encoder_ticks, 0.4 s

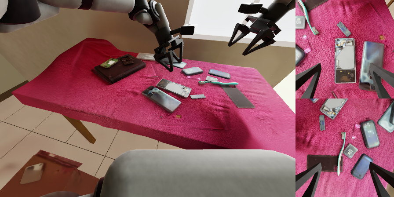R joints -101 56 -82 -59 41 -8 -96, 498 -305 176, -2 43 -90, 100 5 0, 89. L joints -104 25 -86 -73 55 -4 -80, 462 -57 122, -32 -47 -82, -84 55 1, 89. Torso joints 339. Base. Camera 64 58 329, 70 -1 -72, 0 -100 1
895,2686,1113,1380,2510,1959,959,89,866,2335,1068,1215,2674,2007,1140,89,339,0,0,2048

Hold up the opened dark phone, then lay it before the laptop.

895,2686,1113,1380,2510,1959,959,89,910,2340,1057,1193,2671,1987,1186,89,339,0,0,2048
